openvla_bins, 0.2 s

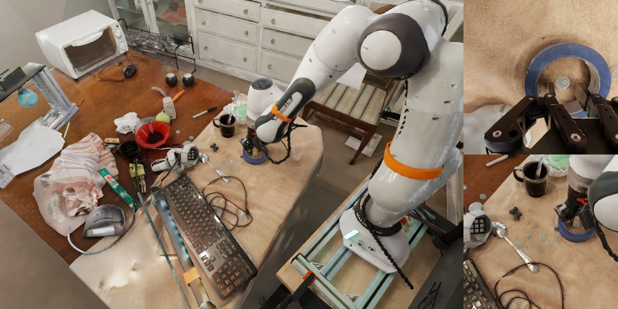R 96 -18 1094, 0 60 80, -90 36 -26, 32. Camera 888, 0 -61 -80

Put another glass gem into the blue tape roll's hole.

127 120 112 128 131 133 97
